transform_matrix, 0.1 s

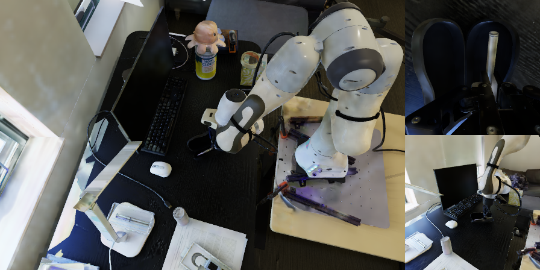R 423 43 57, 13 12 -98, -63 78 1, 9. Camera 377 529 1102, 9 -45 -89, -98 -21 1
matrix: -0.766 -0.629 0.134 0.423 -0.617 0.777 0.124 0.043 -0.182 0.012 -0.983 0.057; gripper: 0.009

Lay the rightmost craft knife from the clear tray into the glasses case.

matrix: -0.769 -0.624 0.138 0.430 -0.615 0.781 0.108 0.039 -0.175 -0.002 -0.985 0.036; gripper: 0.000
